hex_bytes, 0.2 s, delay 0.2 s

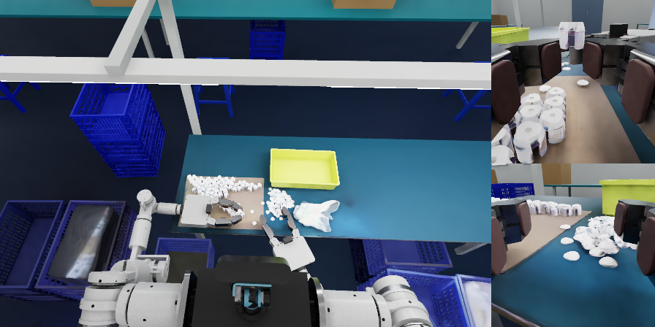R 118 1284 552, -36 4 93, 93 5 36, 101. L -36 1261 542, 100 1 -7, -7 3 -100, 25. Camera 1332, -1 83 55, 100 1 0

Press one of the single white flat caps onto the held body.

7F78007FF7F38037E5591800800800800800800C11
